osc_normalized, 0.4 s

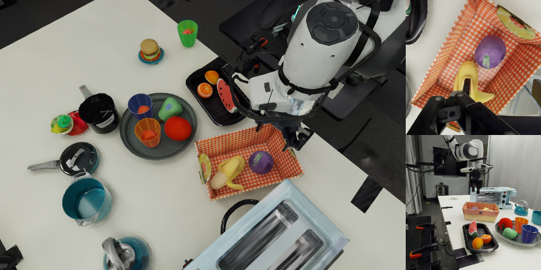R 518 219 205, 3 1 -100, -8 100 0, 76. Camera 849 324 811, -31 -34 -89, -73 68 0

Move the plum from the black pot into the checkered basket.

done
